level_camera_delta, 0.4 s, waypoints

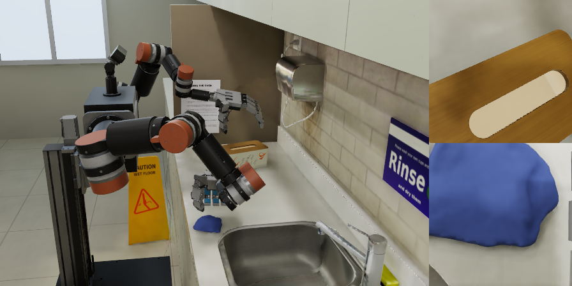R -35 764 1423, -13 99 -6, -47 -12 -88, 39, tips -99 -63 138, -102 -116 137, -74 -129 133, -50 -148 131. L 91 622 1929, -8 96 28, 86 -8 51, 144, tips -106 36 147, -157 205 126, -126 221 127, -95 235 126. Camera 840, 0 34 94, 100 0 0

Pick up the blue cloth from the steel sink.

R499512521500498494501t500500500i499499500m499499500 L520520520513503500501t500500500i500500500r500500500
